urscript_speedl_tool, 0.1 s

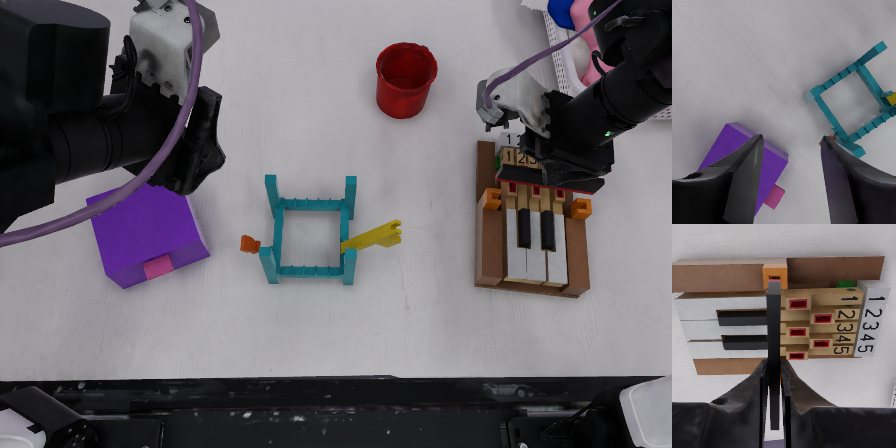R 265 563 312, -33 94 4, 15 1 99, 8. L -137 465 291, 43 65 62, 83 -1 -56, 44. Camera 699, 1 92 40, 100 -1 0

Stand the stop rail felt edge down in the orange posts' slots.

speedl(in_tool([-0.009, -0.003, 0.027, -0.03, 0.01, 0.00]), a=5) # right
rq_move(255) # right
speedl(in_tool([0.008, -0.002, -0.003, 0.00, 0.00, 0.00]), a=5) # left
rq_move(127) # left
